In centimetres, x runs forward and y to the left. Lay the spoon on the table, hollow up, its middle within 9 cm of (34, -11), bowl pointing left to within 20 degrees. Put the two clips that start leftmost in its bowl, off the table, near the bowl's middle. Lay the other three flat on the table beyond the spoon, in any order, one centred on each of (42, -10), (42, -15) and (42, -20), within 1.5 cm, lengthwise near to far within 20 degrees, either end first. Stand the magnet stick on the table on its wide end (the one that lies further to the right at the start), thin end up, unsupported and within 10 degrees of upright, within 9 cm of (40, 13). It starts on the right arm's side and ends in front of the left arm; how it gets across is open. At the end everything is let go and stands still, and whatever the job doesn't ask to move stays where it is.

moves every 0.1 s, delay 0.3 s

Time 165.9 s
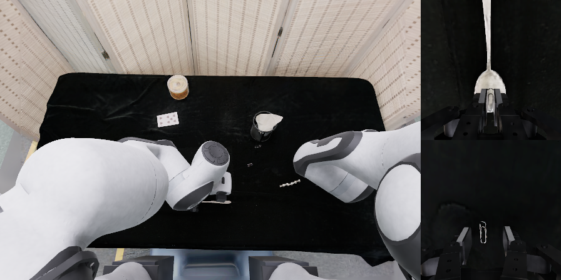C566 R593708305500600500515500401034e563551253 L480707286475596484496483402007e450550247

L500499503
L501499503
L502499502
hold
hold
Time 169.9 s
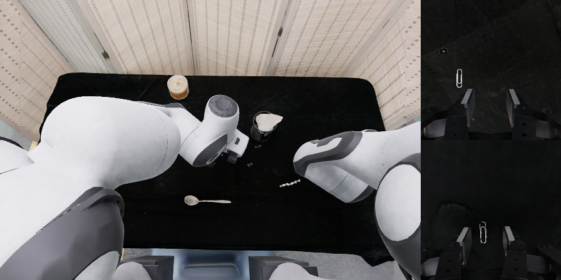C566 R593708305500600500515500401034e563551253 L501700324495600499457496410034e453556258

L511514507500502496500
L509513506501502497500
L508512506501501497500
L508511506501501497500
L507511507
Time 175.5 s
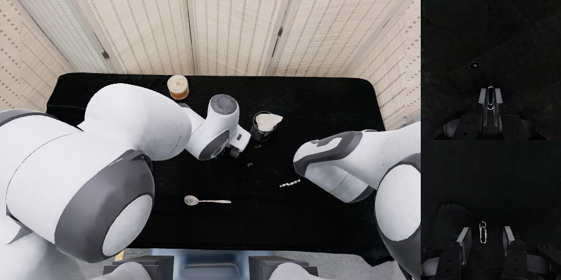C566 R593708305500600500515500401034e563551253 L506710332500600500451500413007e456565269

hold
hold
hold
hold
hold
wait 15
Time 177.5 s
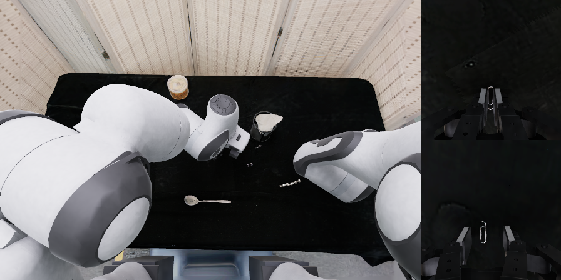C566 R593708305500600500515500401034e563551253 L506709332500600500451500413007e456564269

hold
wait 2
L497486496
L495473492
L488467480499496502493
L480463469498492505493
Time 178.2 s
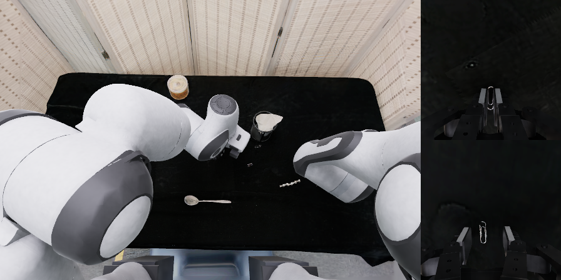C566 R593708305500600500515500401034e563551253 L506710332500600500451500413007e456564269

L472463459498488507493
L474471463499489507493
L473478459499488507493
L472484456499487508493
L469487451499485509493
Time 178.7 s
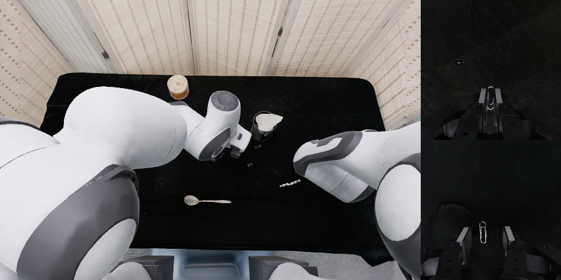C566 R593708305500600500515500401034e563551253 L505703327498600496455495411007e454560264

L473489459500487507493
L472490459501487507493
L470491458501486508493
L468493454500485509493
L472493462501488508493
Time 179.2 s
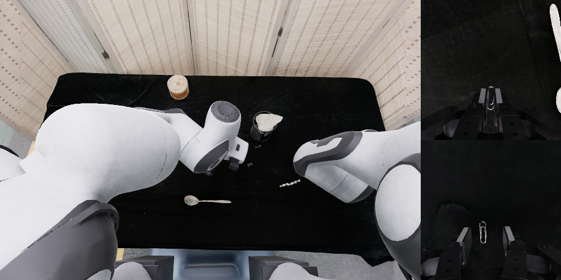C566 R593708305500600500515500401034e563551253 L498700313490599490468488406007e452554255

L472496462502488508493
L472499463502488509493
L472501464502488509493
L474501468502489508493
L478499476503491507493
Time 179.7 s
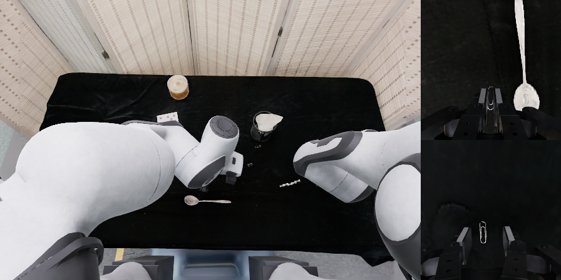C566 R593708305500600500515500401034e563551253 L490700299482597485483482403007e451551249

L480501483504494505493
L483502488504496503493
L484503491505498502493
L486504494505499502493
L487505495505499502493
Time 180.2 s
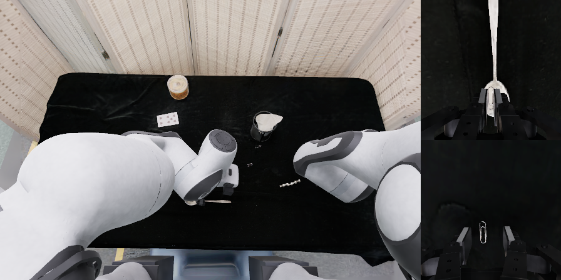C566 R593708305500600500515500401034e563551253 L485703289477595480495478403007e451551247

L488505496505499501493
L489507496505499501493
L489507496505499501493
L490506497504498501493
L492505498504498501493
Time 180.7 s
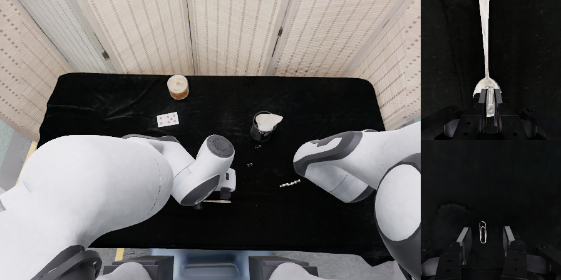C566 R593708305500600500515500401034e563551253 L483705286476595480495479402007e451551247

L493504499504499501493
L494503499504499501493
L494503499504499501493
L494503499504499501493
L495502499503499501493
L497501499
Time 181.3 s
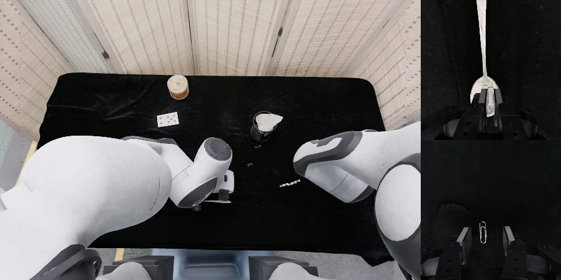C566 R593708305500600500515500401034e563551253 L482706286476595481495479402007e451551247

hold
hold
hold
hold
hold
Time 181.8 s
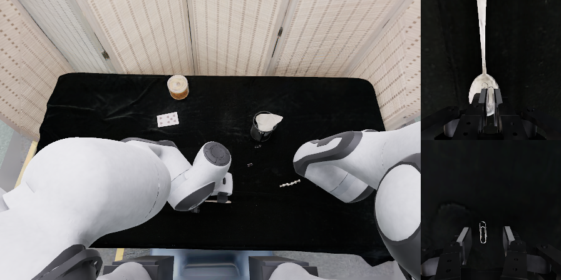C566 R593708305500600500515500401034e563551253 L480707285475595483496482402007e451551247

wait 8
R500502502500500500491
R500504505500500500491
R501505507500499500491
R502506509
R505507511
R507508513
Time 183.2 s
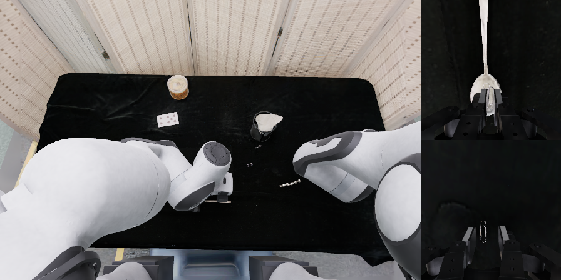C566 R592708305500600500515500401025e563552253 L481707286475596484496483402007e451551247

R508509512
R508510510
R507511508
R507511507
R508511507
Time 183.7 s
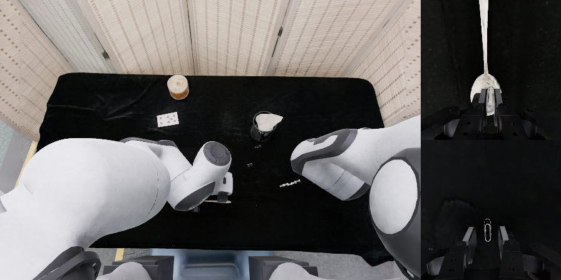C566 R591710306499600499515499401025e563552255 L481707286475596484496483402007e451551247

R508511506
R500500500500500500500
hold
R500499500
hold
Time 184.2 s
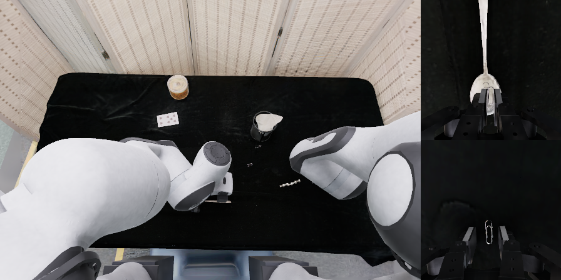C566 R591711307499600500513500401025e563553257 L481707286475596484496482402007e451551247

hold
hold
R501499499500500500476
R501499499500500500476
R500500499500500500476
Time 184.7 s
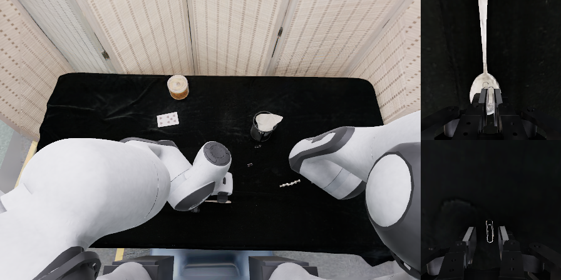C566 R591711307499600500514500401025e563553257 L480707286475595484496482402007e451551247

R500500499500500500492
R500500499500500500493
R500500500500500500493
R500500500500500500493
hold
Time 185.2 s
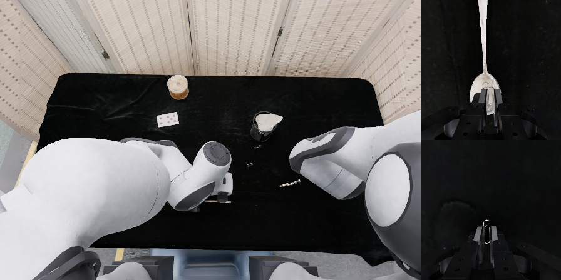C566 R591711307499600500513500401007e563553257 L480707286475595484496482402007e451551247

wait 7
R496489500 L500500500500500500514
R492478500 L500500500500500500511
R477472500500494501493 L500490500500500500540
R463468501501487502493 L500481500500500500534
R459471500502485502493 L500476500500500500531
R456476498502484502493 L496466500501499494518
R457482497502483502493 L492459500501498489505
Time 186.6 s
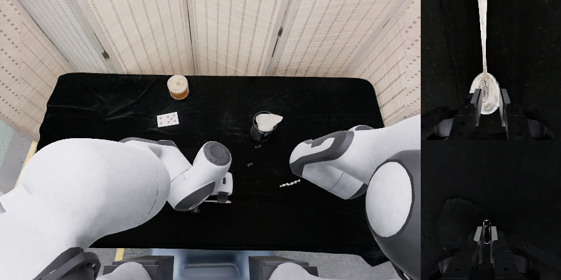C566 R590708307501600498517498401007e561552254 L480706286475595484496482402026e450550246

R457486497502483502493 L485455499502497486500
R457489498501482501493 L472457500503497485500
R456490499501482501493 L463461500504497484500
R455490500501481501493 L458465500504496484500
R468491500501487500493 L468477497503497488500
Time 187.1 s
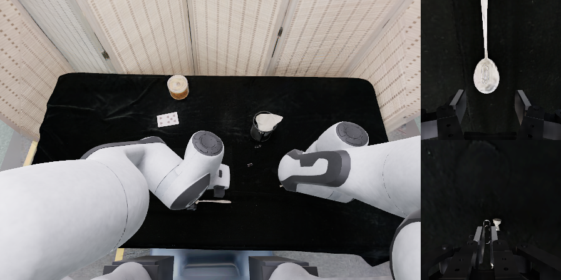C566 R574702307500600499537499407007e561547243 L479694288482597484496483401051e443546234

R468491500501486500493 L469479497502497488500
R467491500501485500493 L470479498502497487500
R462490500501483501493 L466477501502497485500
R469491500501487501493 L473482501502497487500
R468491500501485501493 L472481500502497486500
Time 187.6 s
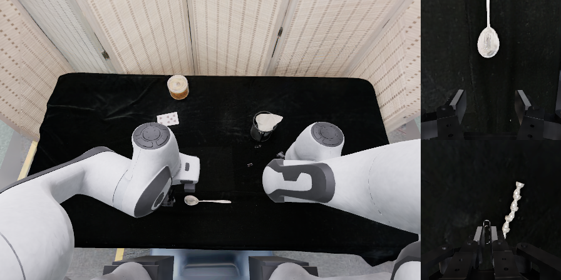C566 R560701306500600499555499417007e558547240 L466683289497599488496488401051e431545214

R467492499500484501493 L472479500503497486500
R463492499500481500493 L468477501503497484500
R471493500500485500493 L476481500503497487500
R470493502501484500493 L475480501503497486500
R468494504501482501493 L474479501503497486500
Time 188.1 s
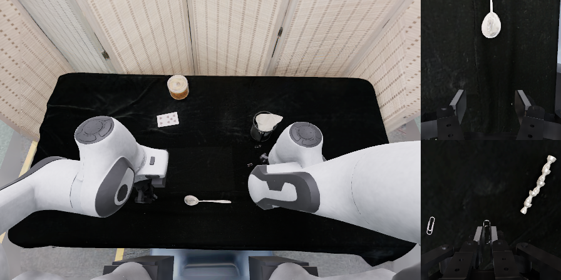C566 R547700306500600499568500427007e556546239 L453675291511599490497491400051e423547201

R463494505501480501493 L470477503503497484500
R471494506501485501493 L477482503502498487500
R468496507500485501493 L475479505503497487500
R466498508500483500493 L473477507503497486500
R460500508500481500493 L468474508503497485500
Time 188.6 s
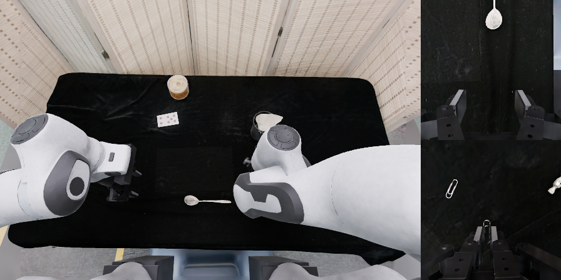C566 R535699304500600500581500441007e553546238 L441668291526596494498494400051e419551190

R468502508500485500493 L475479507502498487500
R465505508499484500493 L478481507503497486500
R462507508499482500493 L482482507503497485500
R460507509499482500493 L484484507503497484500
R455508509499480500493 L489488506502498488500
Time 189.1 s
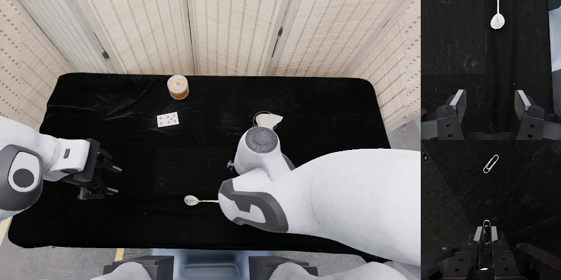C566 R523698303500600501590501457007e550547238 L430660292540592497500497400051e417554185

R451509509499479500493 L494493505501498492500
R454509509498480500493 L499497505500499496500
R456512508498481500493 L502499504500499497500
R460513509498482500493 L502500504
R464514508498484500493 L502500505
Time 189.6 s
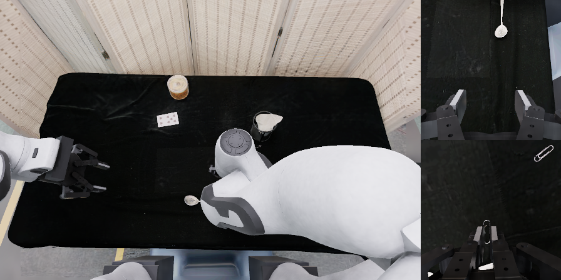C566 R509699303500600501598500478007e545548241 L424656293551586501501500400051e415555184

R469513508499486500493 L501501504
R476511508499489500493 L499501503
R482512508499492500493 L498502503
R487512508499495501493 L498503502
R489512509500496501493 L498503502
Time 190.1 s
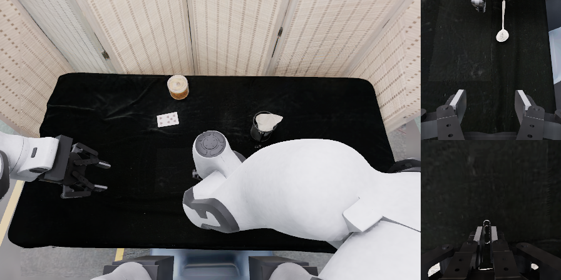C566 R497703303501600500600499496007e538551246 L425655294553585502502501400051e415555184

R490513509500497501493 L499503501e505496506
R489513509500497501493 Le505497504
R488513509501497501493
R488513509501497502493
R489510508501497502493
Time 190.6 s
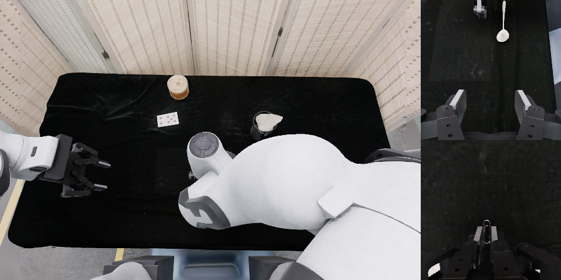C566 R494706303501600499600499500007e535553249 L425656294554584501502500400051e415554186

R490507508501497501493
R491504508
R491503509
R492502509
R493503508
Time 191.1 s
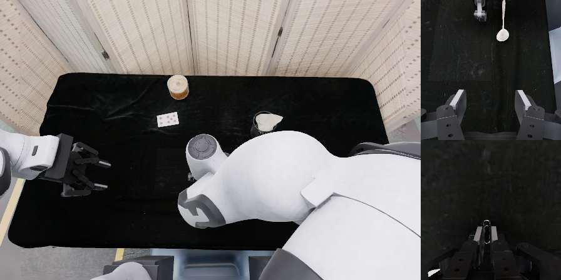C566 R493709303501600499600499500007e533554251 L425656294553585501502500400051e416553187

R494503507
R496503505
R498502503
R500501502
hold
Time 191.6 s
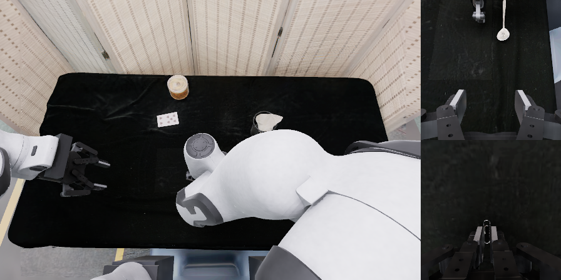C566 R491709304501600500600499501007e532555252 L425656294553585501502500400051e416553187

R502499500
R502498500
R502498500
R501498499
R501498499
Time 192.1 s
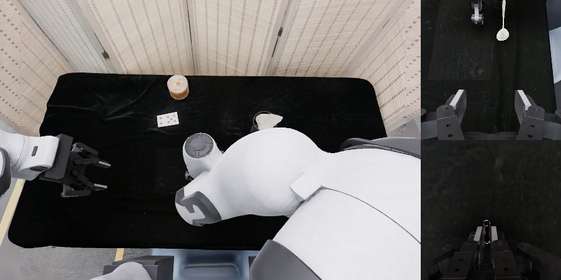C566 R491710305501600500600499503007e532556253 L425656294553585501502500400051e416553187

R500498499
R501498499
R501498499
R501498499
R501498499
R501498499
R501498499
R501498499
R501499499
R501499499
R501500498
R501500498
R501500498499500500517
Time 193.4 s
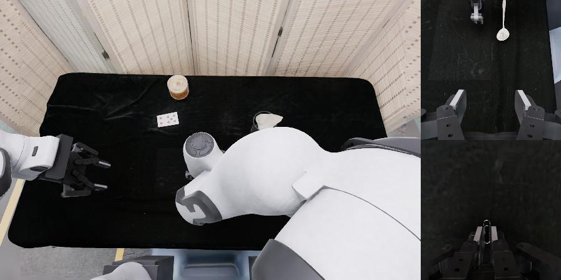C566 R491710305500600500600500503007e532556253 L425656294553585501502500400051e416553187

R501500498499500500517
R501500499500500500517
R501500499500500500507
hold
hold
hold
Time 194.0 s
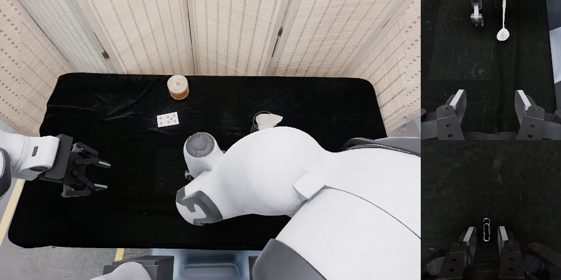C566 R491710305500600500600500503024e532556253 L425656294553585501502500400051e416553186

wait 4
R502491501
R505481501
R511474503500508500510
R517470503499516500510
R525472504499523500510
R529477505499527500500
R533484505499529500500
